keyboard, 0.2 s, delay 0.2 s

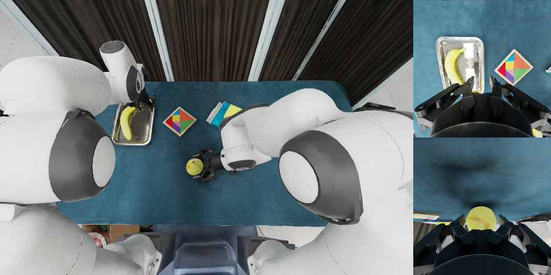R -56 839 239, -82 58 -3, 4 0 -100, 84. L -274 744 475, 0 100 0, 100 0 -1, 40. Camera 869, -1 91 41, 100 1 0

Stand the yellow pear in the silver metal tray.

R> x59 L> x1
